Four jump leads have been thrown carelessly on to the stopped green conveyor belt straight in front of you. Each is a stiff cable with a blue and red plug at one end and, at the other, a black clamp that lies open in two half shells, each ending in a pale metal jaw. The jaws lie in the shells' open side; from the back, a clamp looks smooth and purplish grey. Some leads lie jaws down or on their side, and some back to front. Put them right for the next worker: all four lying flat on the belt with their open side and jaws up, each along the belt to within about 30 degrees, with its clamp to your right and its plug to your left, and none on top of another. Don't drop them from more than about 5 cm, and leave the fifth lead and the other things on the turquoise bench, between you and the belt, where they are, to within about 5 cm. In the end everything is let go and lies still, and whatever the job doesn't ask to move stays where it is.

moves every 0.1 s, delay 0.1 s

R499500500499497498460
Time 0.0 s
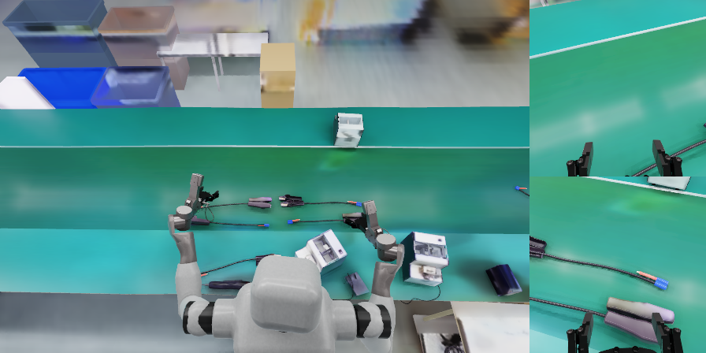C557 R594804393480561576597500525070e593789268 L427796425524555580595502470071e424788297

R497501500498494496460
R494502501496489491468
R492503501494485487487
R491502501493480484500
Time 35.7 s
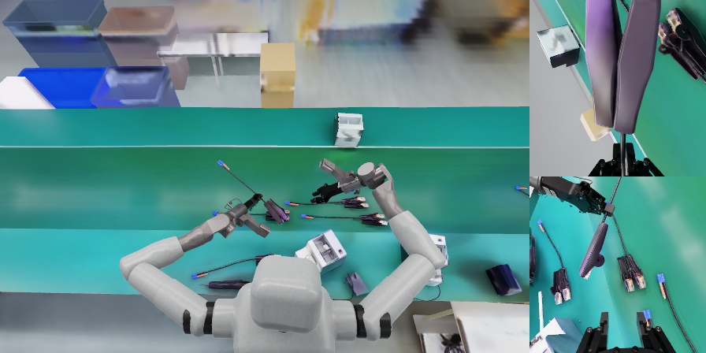C557 R542770398425566501527530592033e620732323 L490783408551549571451584477006e390736315

R462468505484503522500 L523467488520520499495
R462468504484503522500 L523468487520520499495
R462469504485503522500 L522468489520519499495
R463469504485503522500 L522467490520519499495
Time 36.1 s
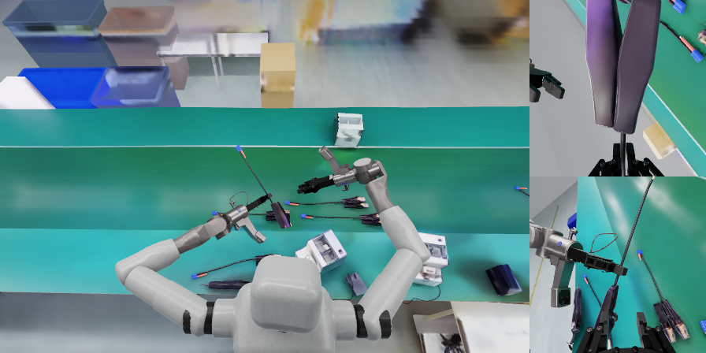C557 R526755401407537493517556581033e613737329 L501769402573527563453586519006e388736313

R469475503487502518500 L522468490519519499495
R475481502490502514500 L521469491518518499495
R484488502494501509500 L517475494515514499495
R491494500497500506500 L513479496512511499495
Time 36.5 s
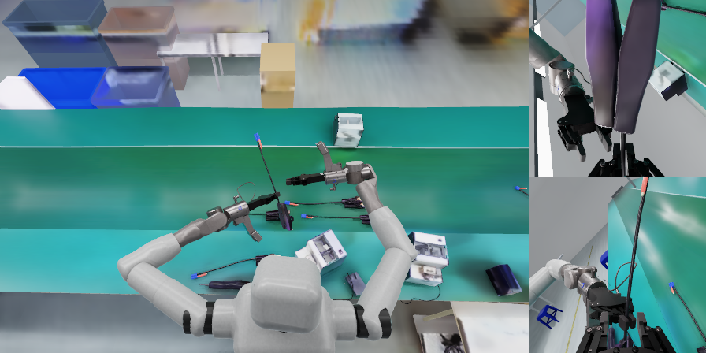C557 R515745402401513493504571570033e607743332 L510756397588510545464577553006e390735316

R496497500498500503500 L508487498507506499495
Re502495500 L503493501503502500495
Re503494500 L501497500
L501497500e500504499
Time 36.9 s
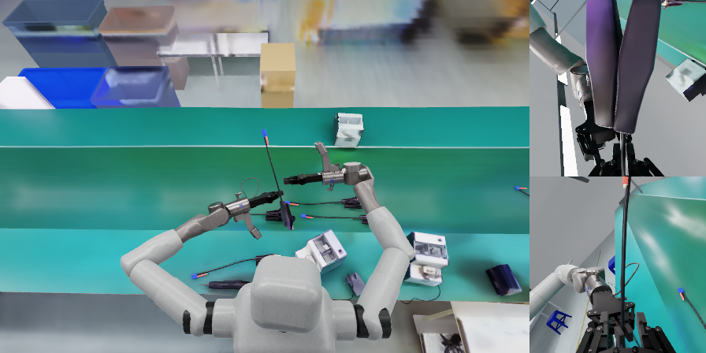C557 R513744402401508492501573568033e606743332 L512753395592506539469573561006e391735318

L501497500e500505499
hold
hold
hold
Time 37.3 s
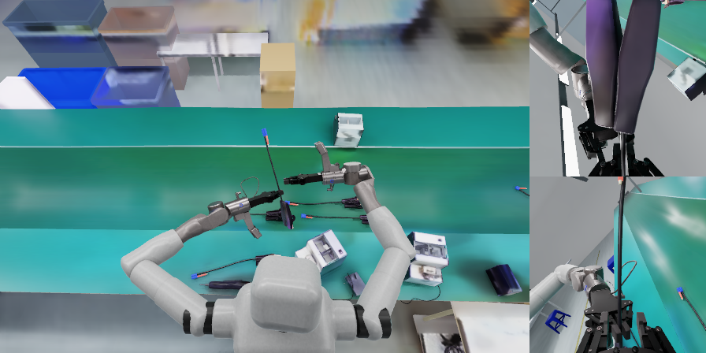C557 R513744402401509492501573569033e607743332 L513752396592506539469572562006e392736318

hold
hold
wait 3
R495500499
R491500499
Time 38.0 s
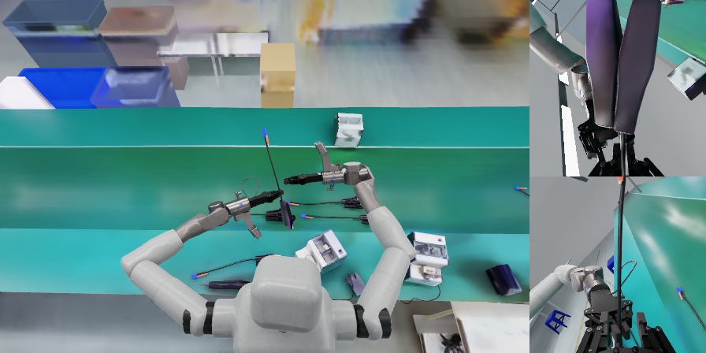C557 R513744402401509493502573569033e606743332 L513752396592506539469572562006e392736318

R482501497
R476501496
R479501495
R485500496
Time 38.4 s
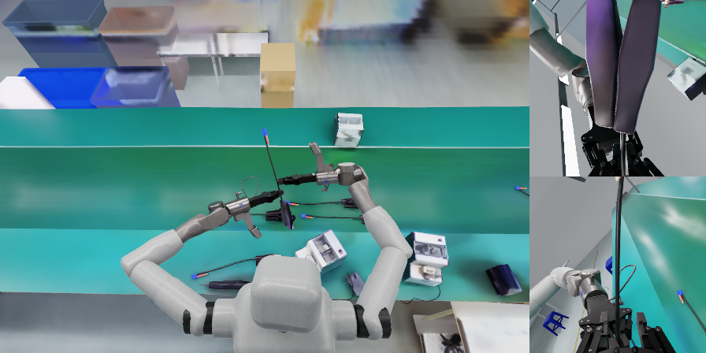C557 R506745402401509493502573569033e604744333 L513752396592506539469572562006e392736318

R494500498500500500467
R499499498500499501467
R500499499500499501480
R500501501500500500495
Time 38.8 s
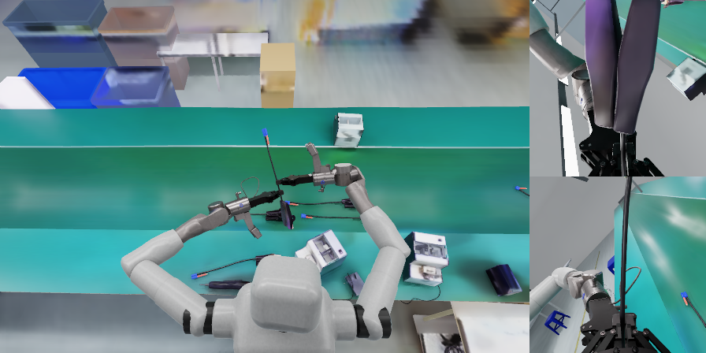C557 R504744401401508492501573569006e603745334 L513752396592506539469572562006e392736318

R500501501500501499495
R500501501500501499495
hold
hold
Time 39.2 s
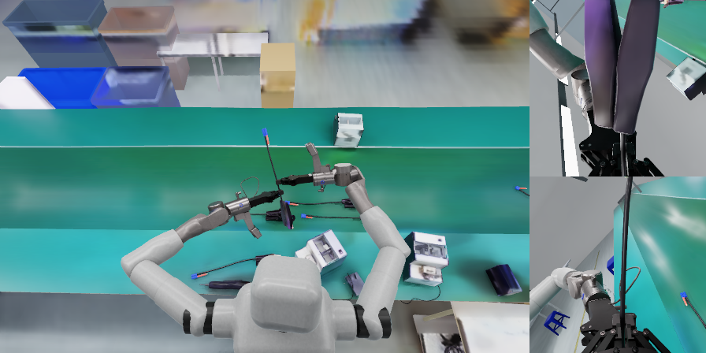C557 R504744401401509493501573569006e603745334 L513752396592506539469572562006e392736318

hold
R502500500 L499500499500500499520
R503500500 L497500499500500500520
R507504503502499498495 L490500496500500500515
R510506504504499497495 L483500494
